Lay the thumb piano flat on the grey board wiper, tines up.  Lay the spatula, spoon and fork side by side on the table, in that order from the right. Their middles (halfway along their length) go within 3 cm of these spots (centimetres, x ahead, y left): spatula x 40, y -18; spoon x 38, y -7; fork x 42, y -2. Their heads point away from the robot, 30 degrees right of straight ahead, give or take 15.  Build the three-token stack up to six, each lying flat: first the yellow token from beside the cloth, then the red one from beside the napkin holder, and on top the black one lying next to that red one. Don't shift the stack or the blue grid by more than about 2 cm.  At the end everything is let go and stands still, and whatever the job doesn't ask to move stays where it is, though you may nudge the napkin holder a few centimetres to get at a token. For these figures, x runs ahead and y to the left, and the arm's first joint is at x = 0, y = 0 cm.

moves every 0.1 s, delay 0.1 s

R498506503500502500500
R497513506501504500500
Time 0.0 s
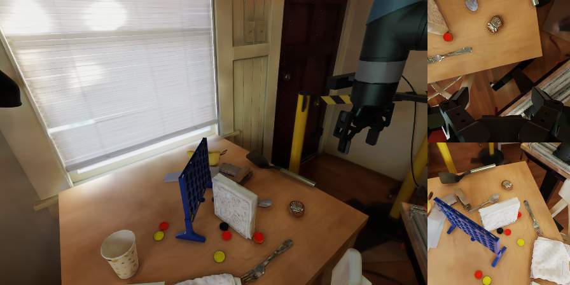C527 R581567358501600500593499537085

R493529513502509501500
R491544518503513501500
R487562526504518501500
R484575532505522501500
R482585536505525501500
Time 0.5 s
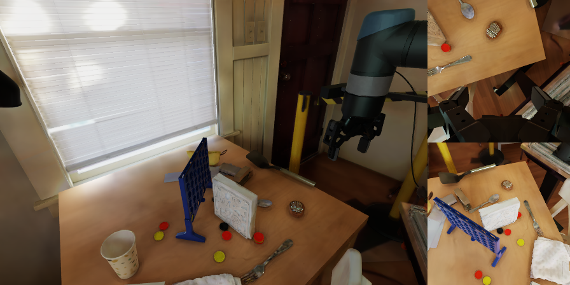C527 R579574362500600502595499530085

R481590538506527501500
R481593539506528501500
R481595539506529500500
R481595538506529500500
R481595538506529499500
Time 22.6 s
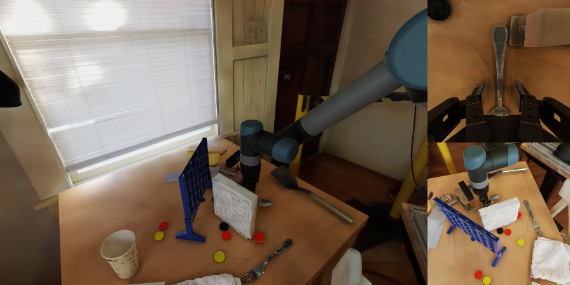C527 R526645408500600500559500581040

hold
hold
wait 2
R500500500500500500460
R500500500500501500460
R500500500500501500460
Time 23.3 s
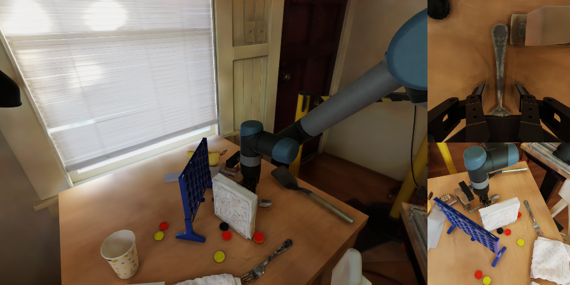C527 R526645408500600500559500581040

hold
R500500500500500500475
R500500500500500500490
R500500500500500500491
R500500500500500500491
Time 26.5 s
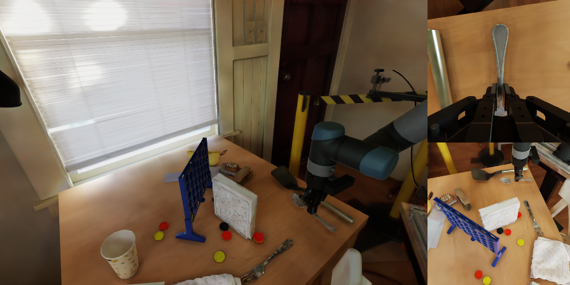C527 R575639380500600500412500452009

R505518499500494500491
R502515500
R501512500
R501508501
R501505501
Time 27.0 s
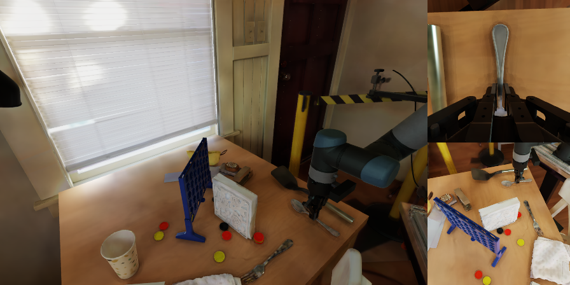C527 R576643379500600500416500445009

R501502501501500500521
R500501501501500500521
R500500501501500500521
R500500500500500500521
R500500500500500500512
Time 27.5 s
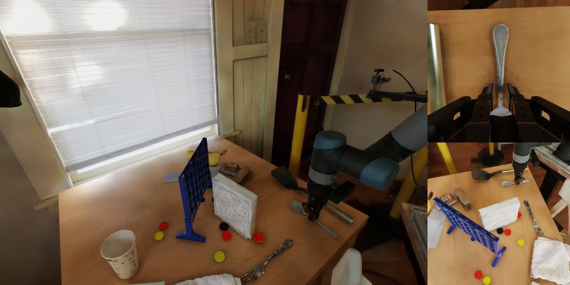C527 R577645379500600500416500445024

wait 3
R500491499
R500481499500499500500
R492475493500491501506
R484470488500483501506
R471474479500470501506
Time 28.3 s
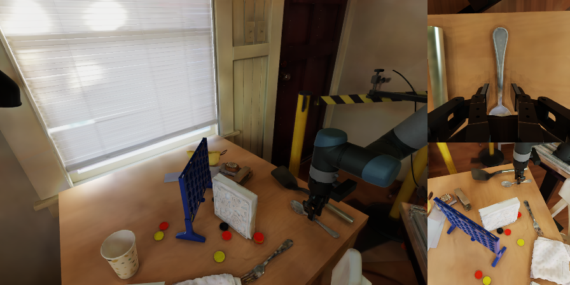C527 R576642378501600500418500443030

R461479471501460501506
R453483464501451501500
R448486460501446501500
R446487457501443501500
R445489456501441500500
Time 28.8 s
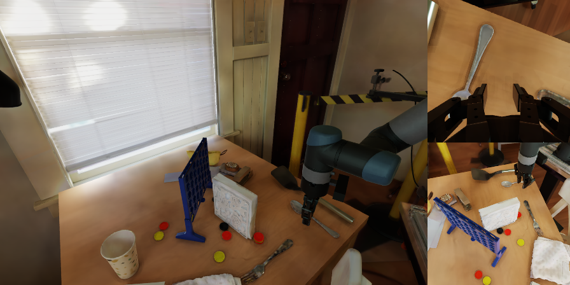C527 R567636371500600500443500418036

R444491455500441500500
R443492454500440500500
R443493455500441500500
R443494455500441500500
R445495460500445501500
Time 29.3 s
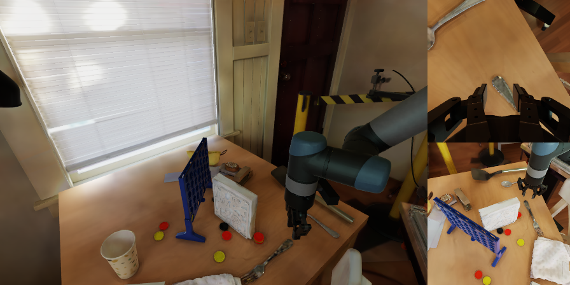C527 R549634356500600500507500400036

R447496465500448500500
R456496474500458500500
R464497482500467500500
R475497489500478500500
R484498494500487500500
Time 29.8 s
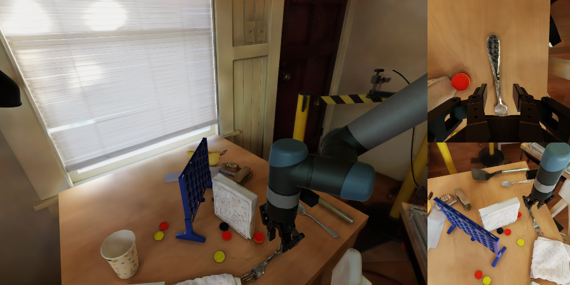C527 R535633346500600500554500416036

R491498497500493500500
R495499499500497501500
R497499500
R497499501
R498499501
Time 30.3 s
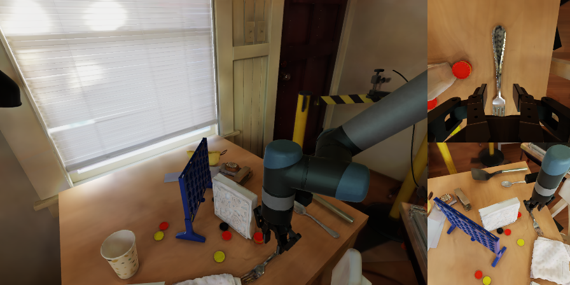C527 R533633345500600500561500420036

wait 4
R500509500
R501518500
R501527500
R502533500
R502532500
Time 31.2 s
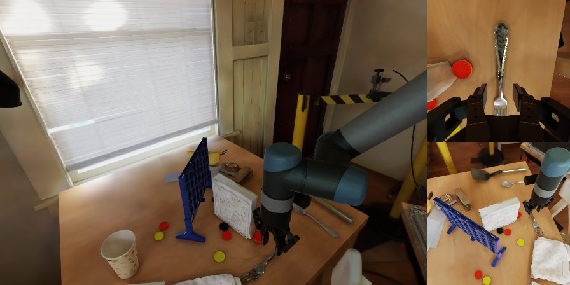C527 R532635345499600500561500421036

R503529499
R503523499
R503519499
R503513499
R503509499
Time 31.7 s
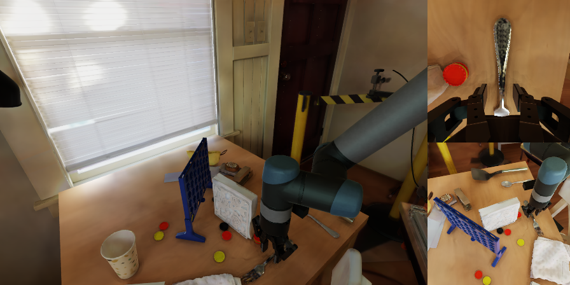C527 R532643345499600500561501421036

R503506499
R503504499
R503502499
R502501499
hold
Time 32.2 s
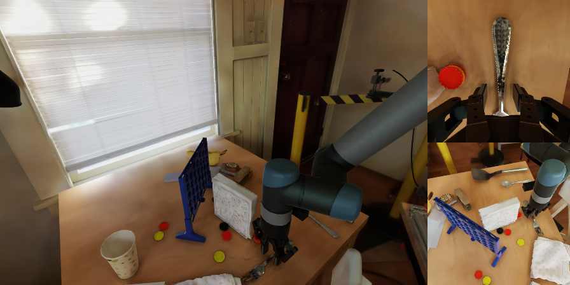C527 R532645345499600500561500421036

hold
hold
hold
R499499500500501500464
R499499500500501500464
R499499500500501500464
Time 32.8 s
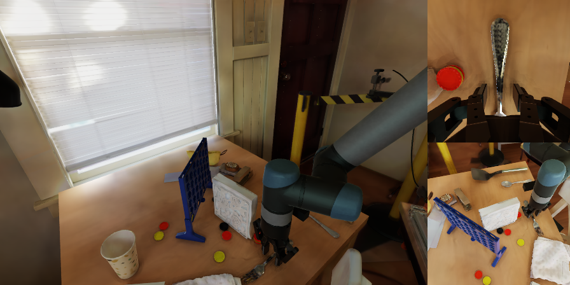C527 R533645345500600500561500420036

hold
R499499501501500500478
R499499501501500500491
R499490501501500500491
R499482500500499500491
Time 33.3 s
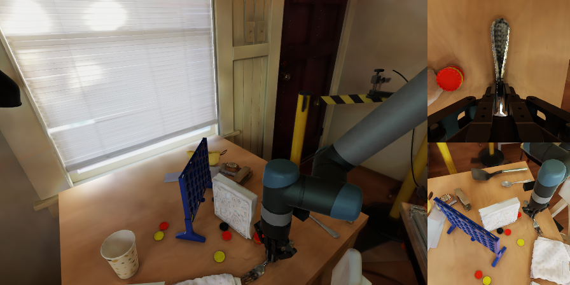C527 R533645345500600500560500420009

R507476501500504500491
R515472501500509500491
R530476509500520500491
R543481516500530500491
R554483525499539500491
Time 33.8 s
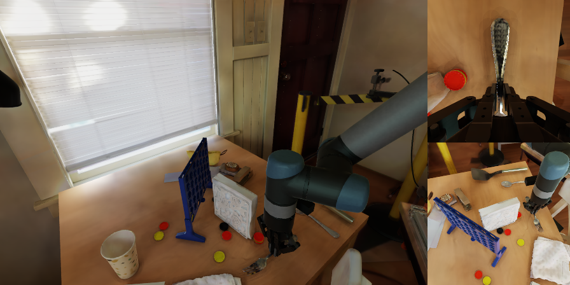C527 R536639346500600500554500416009

R561484531499545500491
R566487529499549500491
R568490526499552501491
R559496525499556501491
R548500525500559501491
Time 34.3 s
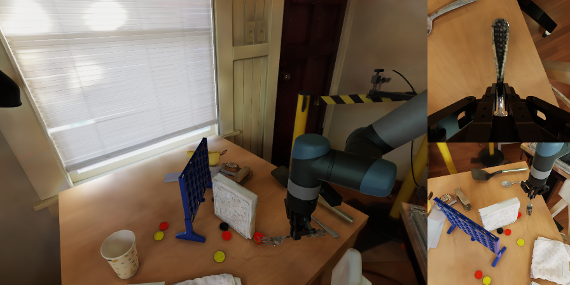C527 R553634354500600500510500401009

R533504529500562500491
R520506533500564500491
R512508534500562499491
R507509535500560499491
R505514530500550499491
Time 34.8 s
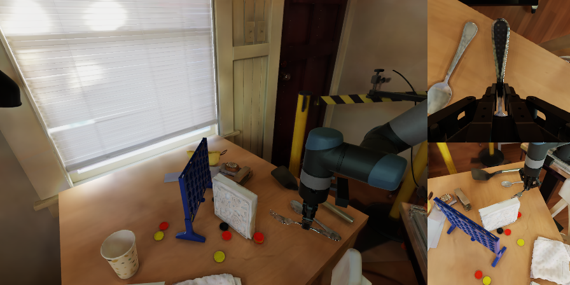C527 R562634362499600500454500411009

R503518525500541499491
R502522518500528500491
R502524512500518500491
R501523507500510500491
R501521503500505500491
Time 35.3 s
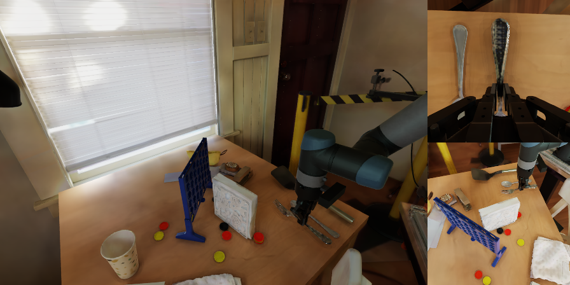C527 R563639370500600500420500440009

R502517501499503500491
R502514500
R502510499
R502507499
R502505498500500500522
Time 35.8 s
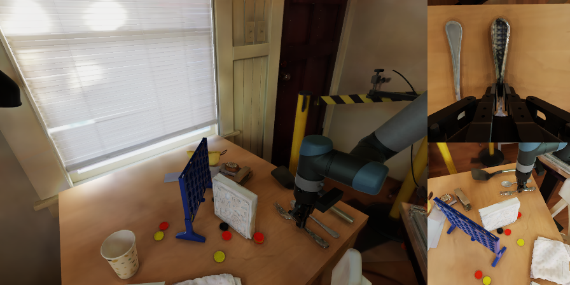C527 R563643371500600500417500444009

R502504498500500500522
R502503498500500500522
R502502499500500499522
R502502499499500499512
hold
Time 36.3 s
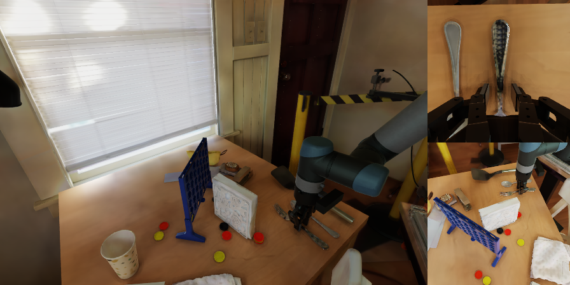C527 R563644371499600500417500444031

hold
hold
hold
R499499501
R498498501
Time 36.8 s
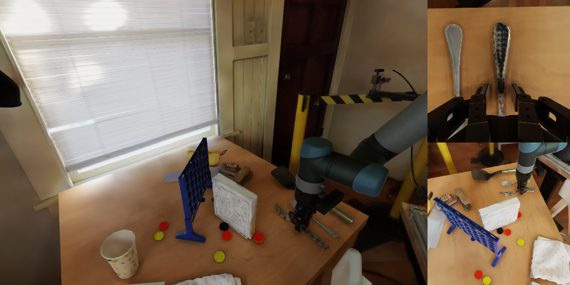C527 R564645370501600499417500444031

R498499501
R499499501
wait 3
R499491500
R499483500
R491476495501504501517
R483471490502509501517
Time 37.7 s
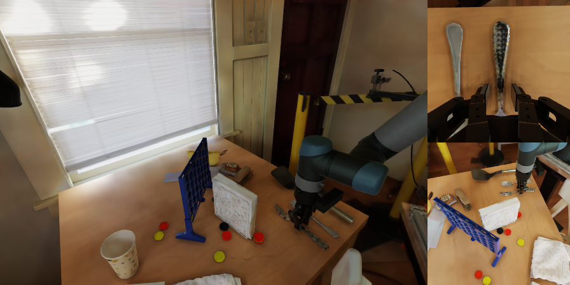C527 R563644371500600500417500444031

R466473478504517502517
R452477469505524503517
R440482460506530503500
R432486454507534503500
R427489452507537502500
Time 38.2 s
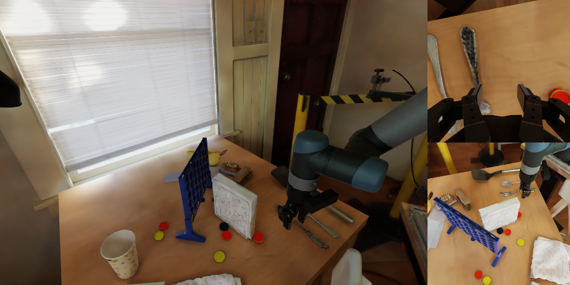C527 R554636366499600503410500457048

R424491452508538502500
R421494458508540501500
R420496464507542500500
R419498472507543500500
R418500478506544499500
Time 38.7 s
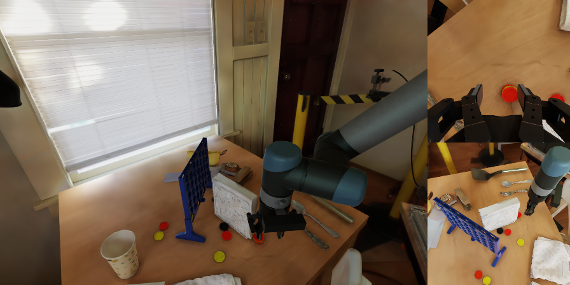C527 R529633352500599512400500500048

R418501483506545499500
R419502486505545498500
R425503489505542498500
R431504491504539497500
R446505493503531497500
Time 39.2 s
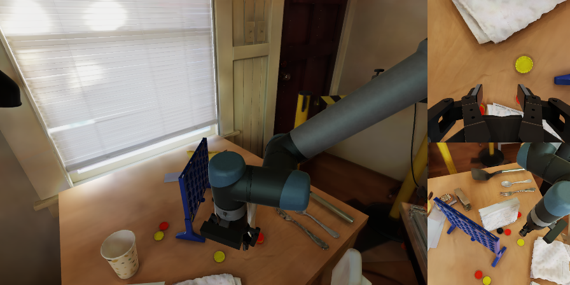C527 R505633347507598516411500545048

R458506494502524498500
R474505496502516498500
R485504497501509499500
R492504498501505499500
R497503498
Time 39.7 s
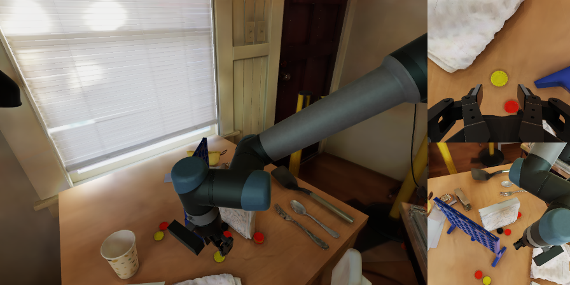C527 R493633345513598516424500565048

R499503498
R500502498
R500502499
hold
hold
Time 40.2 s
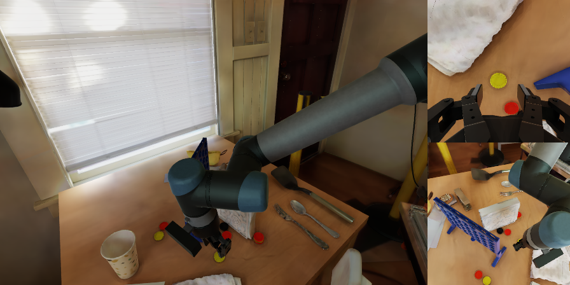C527 R492634345514598516425500566048

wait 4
R502508501
R503516502
R504524503
R505529504
R506528504
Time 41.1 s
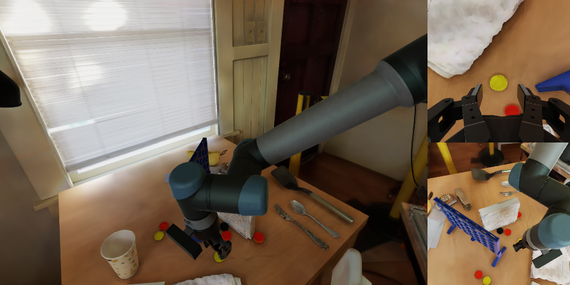C527 R492637345514598516425500566048

R505525504
R505521504
R504517504
R504512503
R503508502
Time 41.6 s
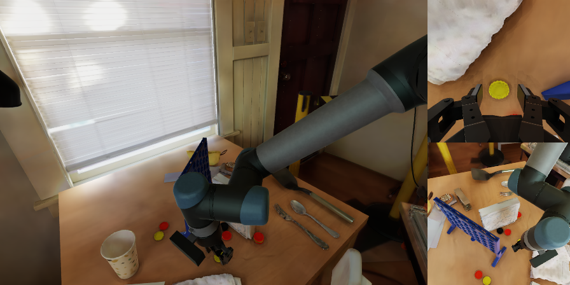C527 R493643346513598516425500566048

R503505502
R502503501
R502502501
R502502501
R502502501
R502501501
hold
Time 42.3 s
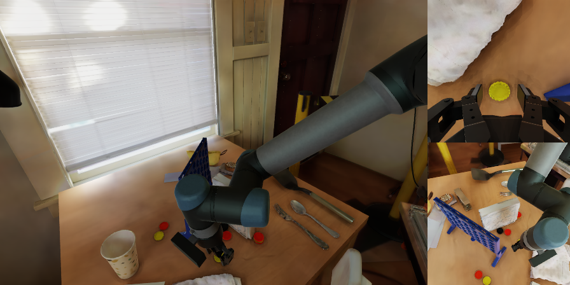C527 R494645346514598516425500566048

hold
hold
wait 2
R499499500500500500460
R499499500500500500460
R499499500500500500460
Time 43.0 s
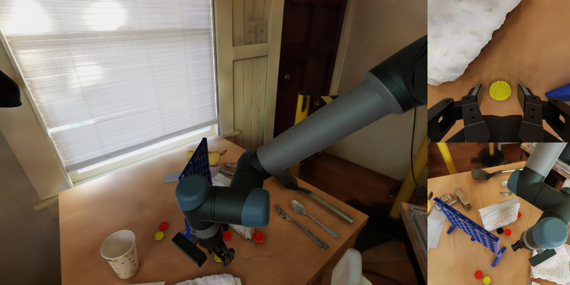C527 R494645347514598516425500566048

hold
R499499500500500500466
R499499500500500500471
R498492499500500500471
R497485497500500500471
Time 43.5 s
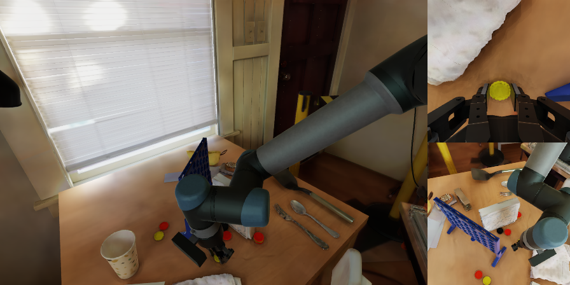C527 R494645347514598516425500566029

R502477497500494500490
R507471497500488501490
R519474499500476501490
R531479502500466501490
R541484504500456501490
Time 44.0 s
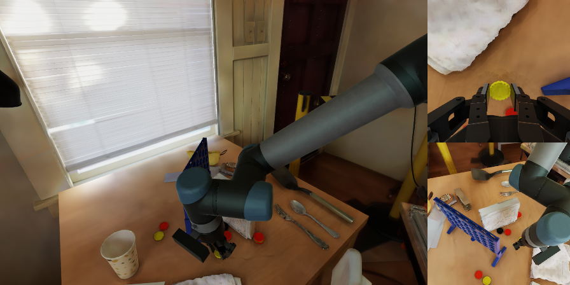C527 R495639346512598517419500559029

R548486506500450500490
R552488507500447500490
R555488507500445500490
R555489508500444500490
R554490510500444500490
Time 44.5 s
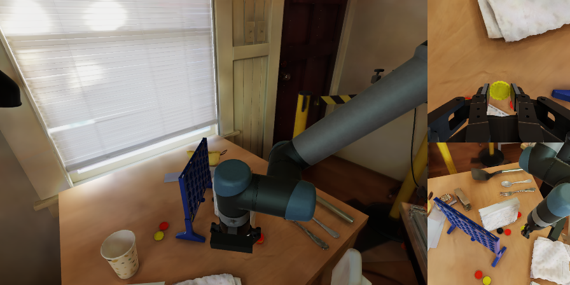C527 R507636348504598520402500518029

R550491514500445500490
R545492519500447500490
R537493523501451501490
R531493526501455501490
R523494523501464501490
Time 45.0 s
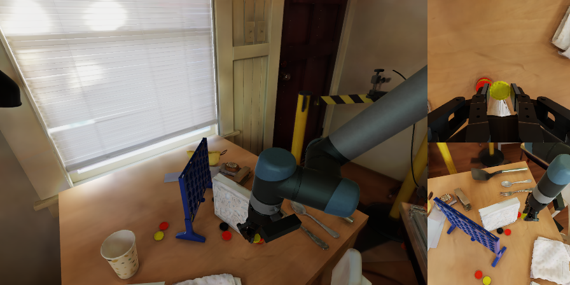C527 R523633353492598518410500457029

R517495519501471501490
R511497513500481501490
R507498508500489500490
R504499504500494500490
R503499501
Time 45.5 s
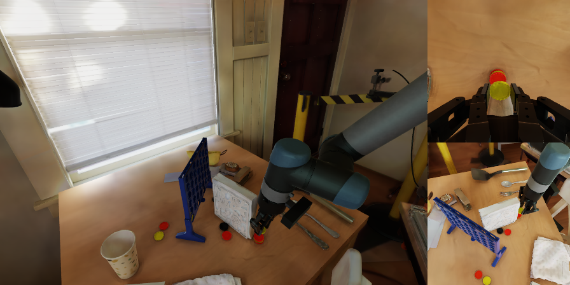C527 R528632359486598516425500433029

R502499500
R502499499
hold
hold
hold
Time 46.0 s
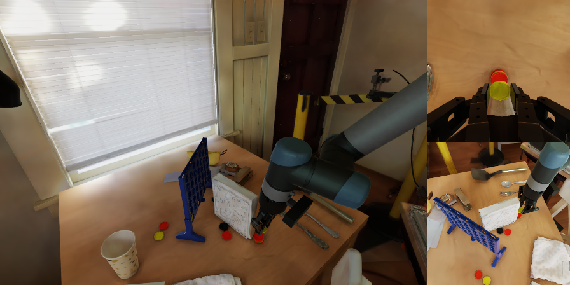C527 R528632359486598515427500432029

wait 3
R497507503
R495514506
R495520506
R495524506
R496523504
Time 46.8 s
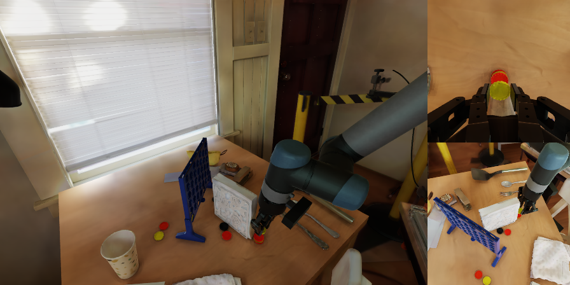C527 R528634359486598515427500432029

R497521503
R498517502
R499514501
R500511500
R501508500
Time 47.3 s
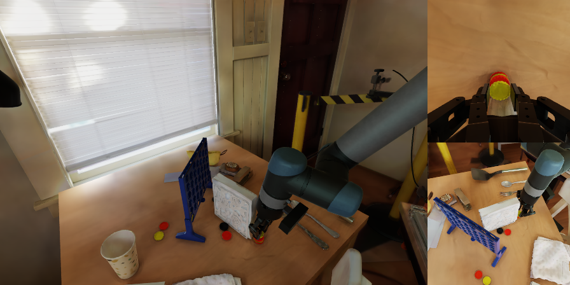C527 R527639360485598516427500432029

R501506500500500500519
R501504500500500500519
R501503500500500500519
R501503500500500499519
R501503499500500499515
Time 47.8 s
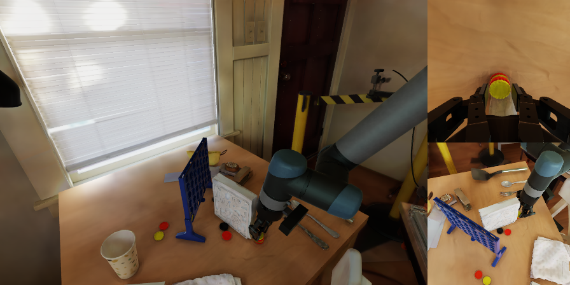C527 R527640360485598516427500432041

R501502499
R500501500
hold
hold
hold
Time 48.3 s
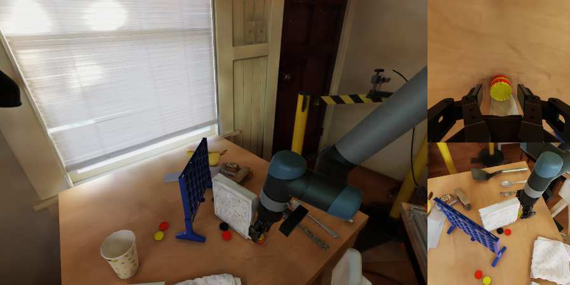C527 R527641360486598516427500432048

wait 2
R501490497
R503482495
R499476490500509500500
R495474485500517500500
R484480479499532500500
R475486475499543501500
R465490475500553501500
